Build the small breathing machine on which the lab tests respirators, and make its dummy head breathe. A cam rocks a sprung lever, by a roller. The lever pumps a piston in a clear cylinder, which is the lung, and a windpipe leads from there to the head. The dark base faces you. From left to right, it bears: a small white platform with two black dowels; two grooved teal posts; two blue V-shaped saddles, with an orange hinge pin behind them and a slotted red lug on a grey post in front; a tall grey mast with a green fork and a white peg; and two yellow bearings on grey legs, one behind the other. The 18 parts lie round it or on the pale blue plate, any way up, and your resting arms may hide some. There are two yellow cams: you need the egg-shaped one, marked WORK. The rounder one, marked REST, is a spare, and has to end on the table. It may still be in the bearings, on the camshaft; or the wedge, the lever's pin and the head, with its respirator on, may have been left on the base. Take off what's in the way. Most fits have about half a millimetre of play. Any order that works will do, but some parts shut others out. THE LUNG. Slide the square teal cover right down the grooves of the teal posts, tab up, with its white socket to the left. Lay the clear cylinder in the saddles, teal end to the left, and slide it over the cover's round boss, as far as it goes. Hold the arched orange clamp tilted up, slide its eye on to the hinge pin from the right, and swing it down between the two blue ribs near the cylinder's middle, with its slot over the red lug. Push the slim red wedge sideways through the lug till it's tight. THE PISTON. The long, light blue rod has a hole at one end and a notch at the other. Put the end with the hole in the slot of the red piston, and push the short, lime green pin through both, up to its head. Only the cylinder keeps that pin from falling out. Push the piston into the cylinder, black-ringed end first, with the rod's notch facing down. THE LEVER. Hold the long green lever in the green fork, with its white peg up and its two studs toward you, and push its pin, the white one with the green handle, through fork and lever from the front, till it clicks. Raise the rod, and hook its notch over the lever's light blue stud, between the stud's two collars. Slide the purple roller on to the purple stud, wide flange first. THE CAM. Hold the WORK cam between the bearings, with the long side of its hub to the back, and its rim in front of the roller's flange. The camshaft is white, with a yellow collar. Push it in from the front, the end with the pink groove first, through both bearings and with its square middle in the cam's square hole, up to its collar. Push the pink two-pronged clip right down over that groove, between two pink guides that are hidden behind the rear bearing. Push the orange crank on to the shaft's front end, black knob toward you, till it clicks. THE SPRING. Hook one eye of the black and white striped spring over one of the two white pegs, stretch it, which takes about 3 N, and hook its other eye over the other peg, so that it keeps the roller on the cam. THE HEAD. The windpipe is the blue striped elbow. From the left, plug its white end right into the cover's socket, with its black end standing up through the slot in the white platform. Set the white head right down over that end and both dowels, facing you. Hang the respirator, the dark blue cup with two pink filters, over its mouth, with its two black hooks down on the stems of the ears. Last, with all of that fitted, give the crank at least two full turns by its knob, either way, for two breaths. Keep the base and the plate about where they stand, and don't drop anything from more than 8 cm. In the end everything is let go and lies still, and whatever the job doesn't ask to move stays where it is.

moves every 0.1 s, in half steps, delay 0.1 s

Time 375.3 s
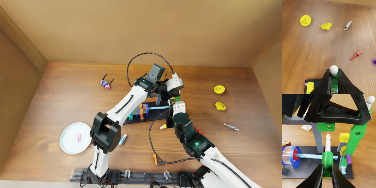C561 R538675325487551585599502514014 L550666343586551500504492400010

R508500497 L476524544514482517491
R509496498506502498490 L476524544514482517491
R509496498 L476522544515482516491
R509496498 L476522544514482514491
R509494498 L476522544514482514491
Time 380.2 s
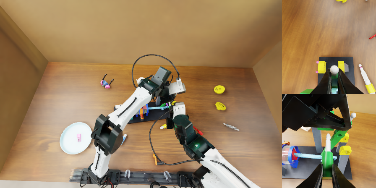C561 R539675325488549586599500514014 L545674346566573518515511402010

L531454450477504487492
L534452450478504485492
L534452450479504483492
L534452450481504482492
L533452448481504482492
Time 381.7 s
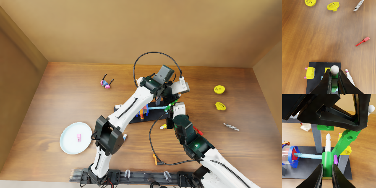C561 R539675325488549586599500514014 L549667340570570510514500401009

L500506503
L500506503
L498506501
L498506501
L498508501
L498508501
L497508500
L497508500
L487506516499498506492
L476504531501498507492
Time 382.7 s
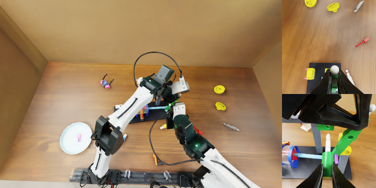C561 R539675325488549586599500514014 L549668340570571510514499401009

L480498539
L489500547506500501492
L490520546
L492530542
L493528539
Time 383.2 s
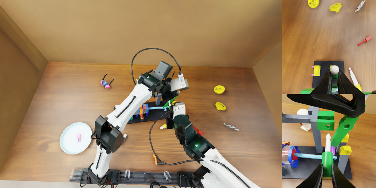C561 R539675325488549586599500514014 L547665343569571511514502401009

L494524538
L494520538496500498492
L494520538
L493522539
L491522537
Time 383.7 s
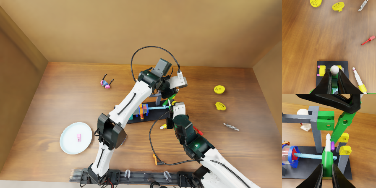C561 R539675325488549586599500514014 L546665347570571511514502401009

L487508523499498496492
L483494511501498492492
L479498506499498493492
L478492502497498492492
L485488504498498491492
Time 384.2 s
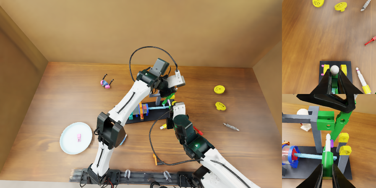C561 R539675325488549586599500514014 L545666349572569512514503401009

L484492505497498492492
L482496506498498494492
L483498508498498494492
L487504510
L490508510
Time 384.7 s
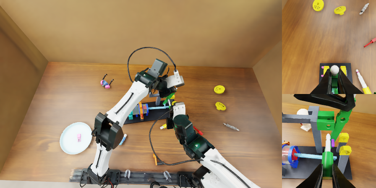C561 R539675325488549586599500514014 L545666349574566512513503401009

L495512509
L497514510494500499492
L499516508
L500518510
L502516512
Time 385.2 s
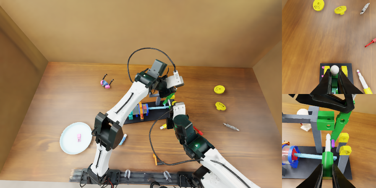C561 R539675325488549586599500514014 L545667349574566512513503401009

L500516513
L500516513
L500516513
L500516513
L500516513
L500516513
L499514511
L498504507
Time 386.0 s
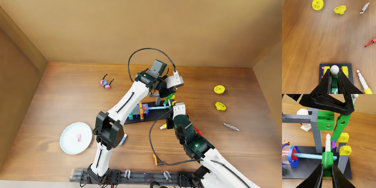C561 R539675325488549586599500514014 L545669350574566510513501401009

L498498504
L500496500
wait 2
L501500494
L503500488
L503502488
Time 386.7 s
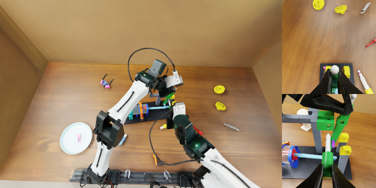C561 R539675325488549586599500514014 L545669351575566511513501401009

L501502489
L499504486
L499504486
L499504486
L500502487
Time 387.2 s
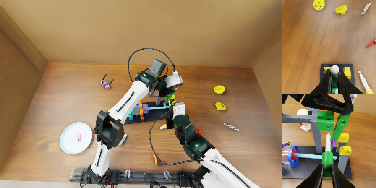C561 R539675325488549586599500514014 L545670351574566511514501401009

L498494491
L499488493
L499486493
L501488494
L500492497
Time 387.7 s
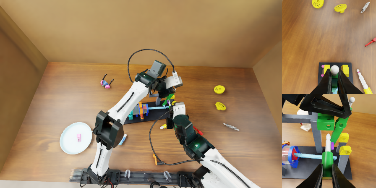C561 R539675325488549586599500514014 L545670350574566510514500401009

L502500499
L503504500
L503504500
L503504500
L501504502
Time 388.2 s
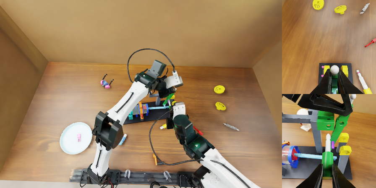C561 R539675325488549586599500514014 L545669350574566511514501401009

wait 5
L498504504
L493506508
L493506508
L495506507
L493506508
L495506507
L495506507
L493506508
L495506507
L498506504
L498506504
L498506504
L498506504
L498506504
hold
hold
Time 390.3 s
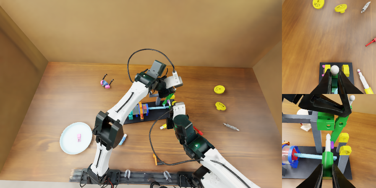C561 R539675325488549586599500514014 L545670350574566511514501401009

hold
L502496499
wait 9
L503498495
L507498492
L507498492
L505498493
L502498496
L502498496
L502498496
L502498496
L502498496
L502498496
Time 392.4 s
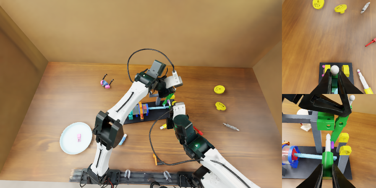C561 R539675325488549586599500514014 L545669350574566511514501401009

L502498496
L501498494
L501500494
L500500497
hold
L497496500
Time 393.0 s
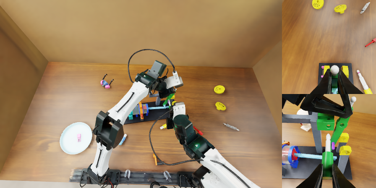C561 R539675325488549586599500514014 L545670350574566511514501401009

L497496500
L493496501
L487494503
L487494503
L484494502
L481494502
L480494501
L480494501
L482494504
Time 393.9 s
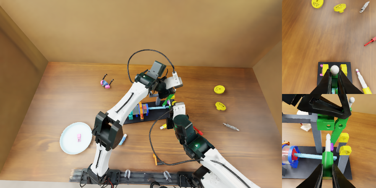C561 R539675325488549586599500514014 L545670349574566510514500401009

L482494506
L483494508
L483494508
L483494508
L483494508
L485494507
L485496507
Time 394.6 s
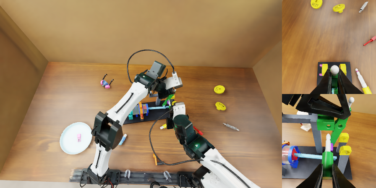C561 R539675325488549586599500514014 L544669348575566510512501401009

L485496507
L486498508
L487496510
L487496510
L487496510
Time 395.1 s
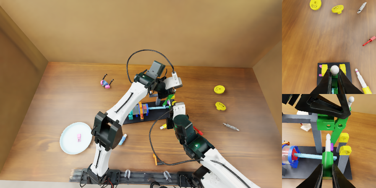C561 R539675325488549586599500514014 L544669348575565509511501401009

L487496510
L487496510
L487498510
L487498510
L489498512
L489498512
L490498513
L488498514
L490498516
L490498516
L491498517
L492498519
L492498519
L492498519
L492498519
L492498519
L492498519
L492498519502496503492
L492498519502496503492
L492498519504494502492
L491500520502494503492
L491502520502494503492
L491502520502494503492
L491502520502494503492
L491502520502494503492
L491502520502494503492
L491502520502494503492
L501502517501494502492
L508500517501494502492
L508500517501494502492
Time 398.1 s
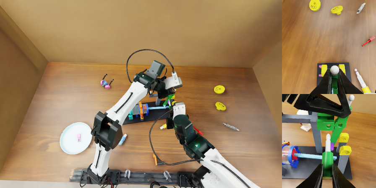C561 R539675325488549586599500514014 L544668348576565508510501401009

L511502514501494502492
L514504512
L514506512
L515506509
L517508509501498504492
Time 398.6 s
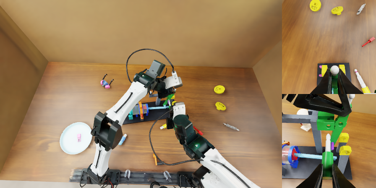C561 R539675325488549586599500514014 L544668348576565509511501401009

L519508511
L522506511
L520508509501500504492
L514510512
L510512513502498503492
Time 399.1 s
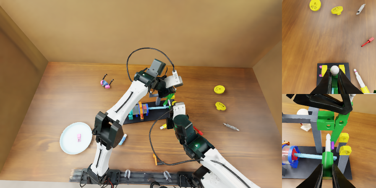C561 R539675325488549586599500514014 L545667349575566508511499401009

L507514512
L504514512
L504514512
L506514511
L504514512
L504514512
L506514511
L506514508
L507514505
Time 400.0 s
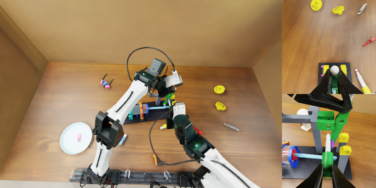C561 R539675325488549586599500514014 L544667350575566509512501401009

L507514502
L507512499
L507512499
L506508501
L506502495
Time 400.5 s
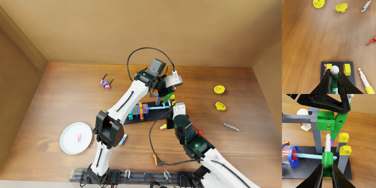C561 R539675325488549586599500514014 L544669351573567511513502401009

L507496492
L505492491
L505492491
L505492491
L505492491
L507492492
L507494492
L505494493
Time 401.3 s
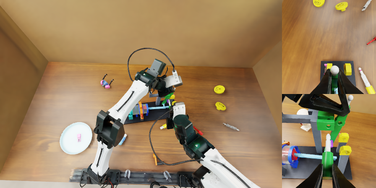C561 R539675325488549586599500514014 L544670351573567510513501401009

L503494495
L502494496
L500496497
L500496500
L500496500
L500496500
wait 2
L500498497
L502496496
L501498494
L501498494
L501498494
L501498494
L501498494
L501498494
L499498493
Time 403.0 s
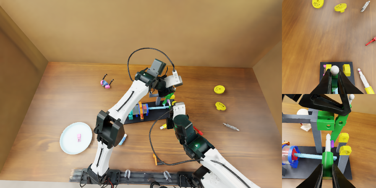C561 R539675325488549586599500514014 L545669351574567510512501401009

L499500493
L501498494
L500498497
L500502497
hold
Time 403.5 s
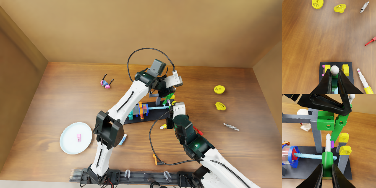C561 R539675325488549586599500514014 L545669350574567510512501401009

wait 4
L495500504
L489500506
L488500507
L487500506
L488500504
L489500506
L489500506
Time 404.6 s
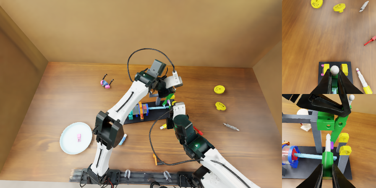C561 R539675325488549586599500514014 L544669349574567509512501401009

L491500507
L491500505
L492500503
L494500505
L494500505
L494500505
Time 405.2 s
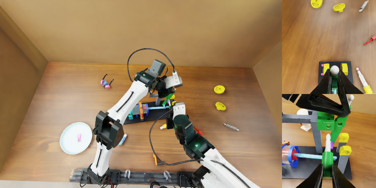C561 R539675325488549586599500514014 L544669349574567509512501401009

L495500504
L495500504
L495500504
L495500504
L495502504
L495502504
L495502504
L495502504
L495502504
L497502505
L497502505
L497504505
L497502505
L497504505
L497504505
L497502505
L497504505
L497502505
L497504505
L497504505
L497504505
L497504505
L497504505
L497504505
L497504505
L497504505
L497504505
L497504505
L497504505
L497504505
L495504507
L497506505
L497504505
L497504505
L497504505
L497504505
L497504505
L497504505
L497504505
L497504505
L497506505
